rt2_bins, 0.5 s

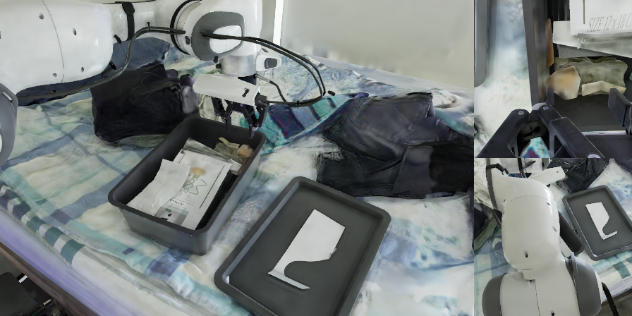R 725 -98 179, 0 0 -100, -21 98 0, 58. Camera 194 -504 657, 60 47 -65, 62 -79 0

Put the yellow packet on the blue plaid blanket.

0 128 129 90 128 128 128 87
